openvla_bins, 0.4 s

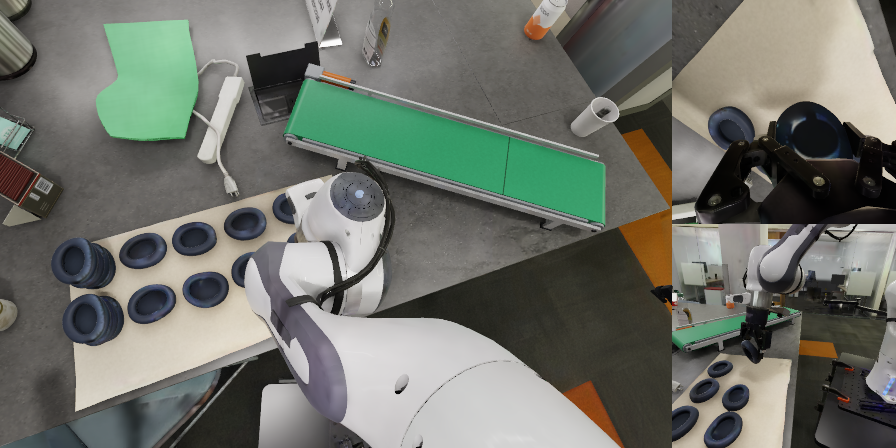R -71 64 726, -28 29 92, -32 87 -37, 78. Camera 818, 9 -32 -94

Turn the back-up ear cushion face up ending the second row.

119 124 128 138 76 102 113
